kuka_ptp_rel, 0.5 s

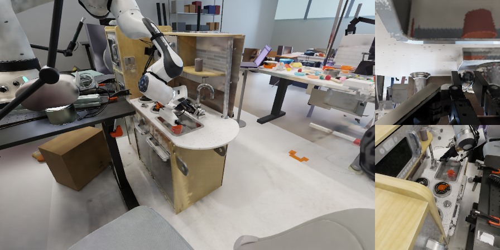R joints 1 72 -30 -93 144 131 -137, 663 -271 50, 78 7 -62, -8 100 1, 20. Camera 186 -949 447, 46 74 -49, 85 -53 0

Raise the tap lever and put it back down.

PTP_REL {A1 -0.53, A2 2.34, A3 0.36, A4 3.39, A5 0.60, A6 0.78, A7 0.57}
GRIP(0.1)
